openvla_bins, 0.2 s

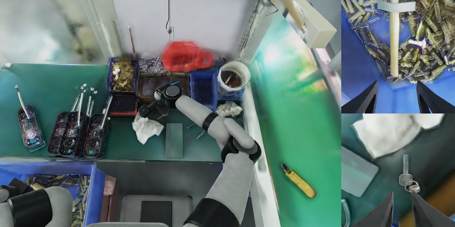R -33 -15 906, 1 45 89, -59 -72 37, 22. L -559 327 768, 0 45 89, -43 80 -41, 47. Camera 1108, 0 -46 -89

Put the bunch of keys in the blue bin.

126 131 132 126 127 128 68 128 128 128 128 128 128 137
